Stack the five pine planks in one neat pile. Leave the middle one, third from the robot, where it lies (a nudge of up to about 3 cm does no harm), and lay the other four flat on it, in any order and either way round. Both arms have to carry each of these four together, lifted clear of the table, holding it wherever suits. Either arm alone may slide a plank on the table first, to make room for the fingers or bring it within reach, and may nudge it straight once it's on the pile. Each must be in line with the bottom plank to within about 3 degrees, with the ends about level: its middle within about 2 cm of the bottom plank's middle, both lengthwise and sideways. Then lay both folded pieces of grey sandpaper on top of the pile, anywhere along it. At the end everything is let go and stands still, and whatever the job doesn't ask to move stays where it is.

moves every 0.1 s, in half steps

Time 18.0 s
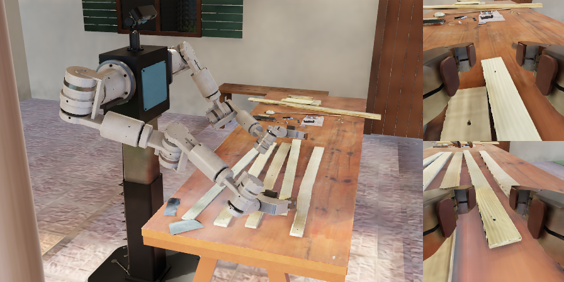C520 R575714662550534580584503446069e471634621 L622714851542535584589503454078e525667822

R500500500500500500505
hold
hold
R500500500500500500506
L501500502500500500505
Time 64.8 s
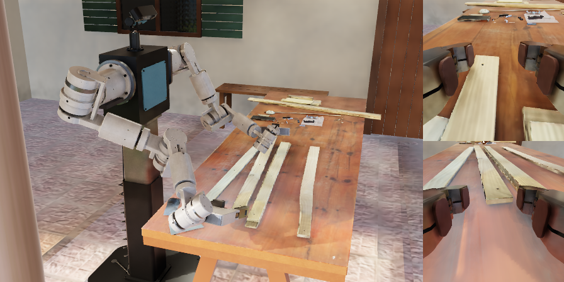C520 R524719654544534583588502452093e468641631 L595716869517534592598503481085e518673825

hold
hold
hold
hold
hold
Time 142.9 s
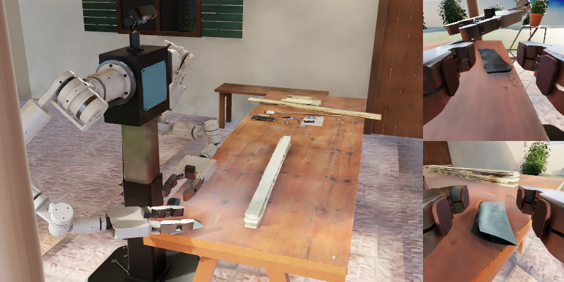C520 R478714624592515538537503407094e316646598 L465715674463515408407502537081e436690816

R498504501 L499498498501500502500e535512560
R496504501 L494504502
R498504501 L496502501
R497504499 L499498498501498504500e526506542
R497504499500498500500 Le533506548
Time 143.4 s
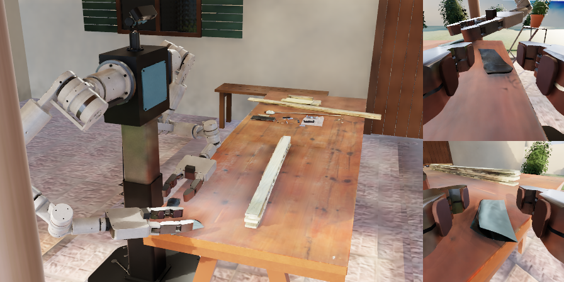C520 R477715624591515538538503408094e316647597 L464715674463515408407500537083e441691824

R498504501 L494504502
R498504501 L496500500
R496504501
R498504501500498500500 L499500498e525504527
R497504499 L497502499501500502500e527504526
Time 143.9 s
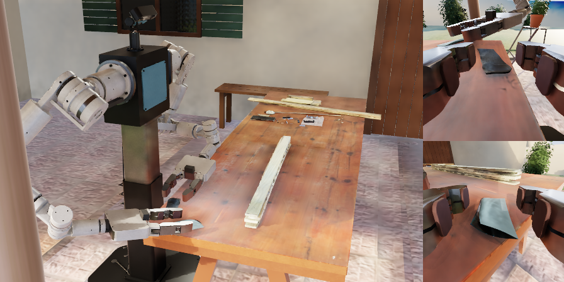C520 R477716624591515539539503408094e317647597 L464715673463515408407499537082e443692828

L496504501
R500502500
R501504502 L500504500
R500506500 L500506500
R500504500 L500506500e517502513
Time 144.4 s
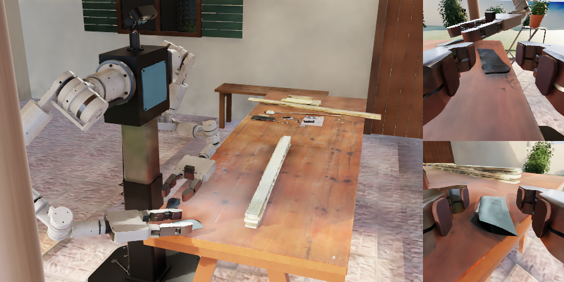C520 R476717624591515539540503408094e317648597 L464715674463515408407499537080e444692829

R500502500 Le518502515
R498504501 L498504501
R500504500 L500504500
R500504500 L499504498
R500504500 L499504498
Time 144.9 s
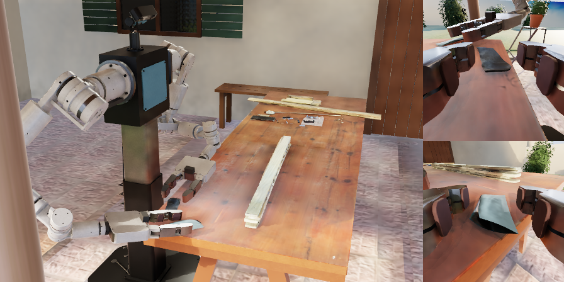C520 R476717624591515539540503408094e317648597 L464716674463515408407499537083e446692831

L500504500
R500504500 L500504500
R500506500 L500504500
Le515502512
L500504500e516502513
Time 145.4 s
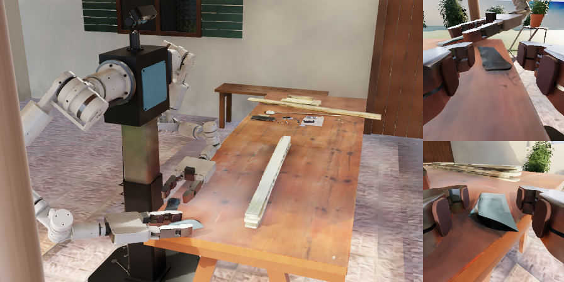C520 R476718623591515539539503408094e318649597 L464717673463515408407499537082e447692831

R500502500 L500506500
R498504501 L500504500
R500504500 L500504500
L500504500
R501502502 L500504500
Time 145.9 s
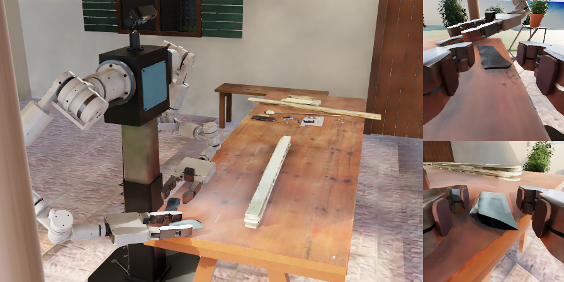C520 R476719624591515540540503408094e318649597 L463718673463515408407499537083e447692832

R500504500 L500504500
R500504500 L500504500
L500504500
R500504500 L500504500
L500504500
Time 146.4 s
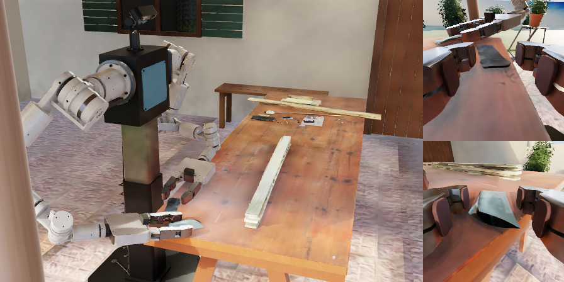C520 R476720624591515540540503408094e318650598 L463718673463515408407499538082e447692832

R500504500 L500504500
R500500500 L500500500
R500500500 L500500500
hold
hold
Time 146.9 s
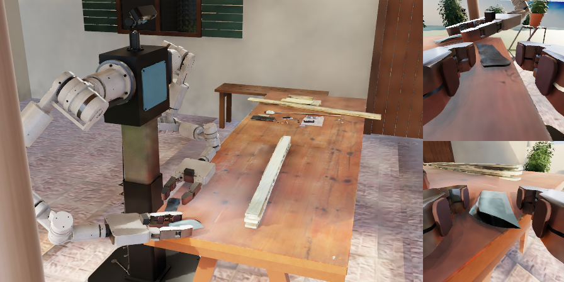C520 R476720624591515540540503408093e318650598 L463719673463515408407499538081e448692832

hold
hold
L500502500
L500504500
L500504500
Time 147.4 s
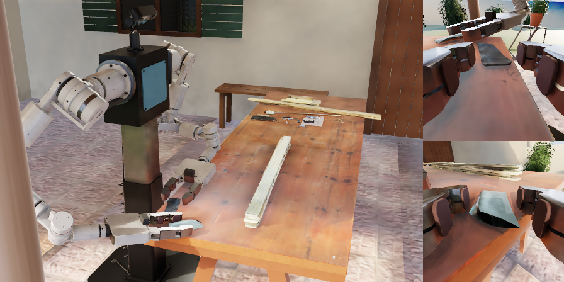C520 R476720624591515540540503408093e318650598 L463719673463515408407499537081e448692832

L500504500
hold
L500504500
L500504500
L500504500
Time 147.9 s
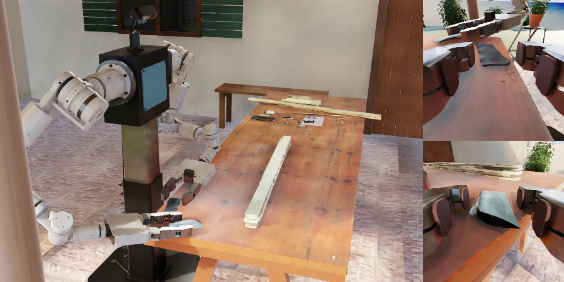C520 R476720624591515540540503408093e318650598 L463719673463514408407499538082e448692832

hold
L500504500
L500504500
L500500500
hold
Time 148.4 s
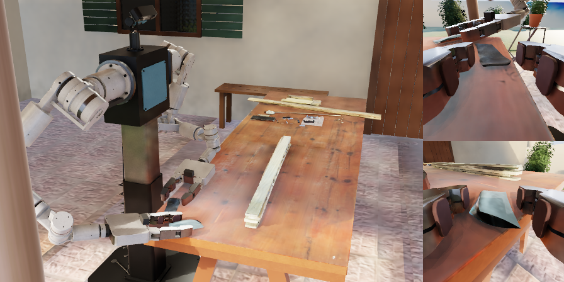C520 R476720624591515540540503408093e318650598 L463719673462514408407500538082e448692832

L498500501
L499498503
hold
hold
R500500500500500500481 L500500500500500500483
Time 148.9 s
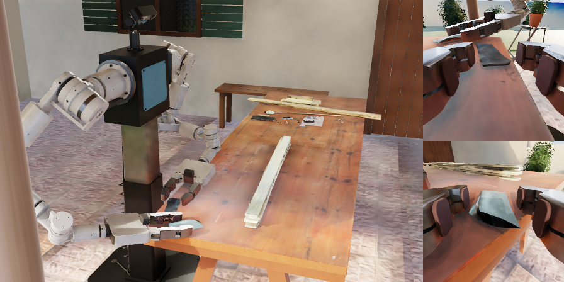C520 R476720624591515540540503408081e318650598 L463719673462514408407499538073e448692832

R500500500500500500481 L500500500500500500483
R500502500500500500494
R500502500500500500495 L500500500
L500502500499500496496
R500500500 L500504500498500494500
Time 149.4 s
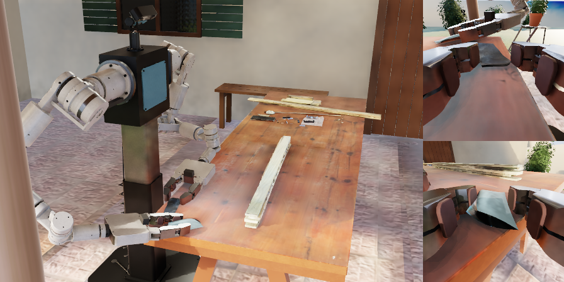C520 R476720624590514540540503408064e318650598 L463720673463514408407501538058e448692832

L500504500499500496506
L500504500499500496500
hold
L500500500499500498505
L500500500499500498506
